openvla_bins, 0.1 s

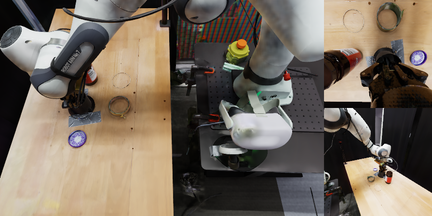R -317 -25 805, 16 43 89, 0 90 -43, 9. Camera 743, -1 -45 -89

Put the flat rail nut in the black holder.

128 127 128 128 128 128 70
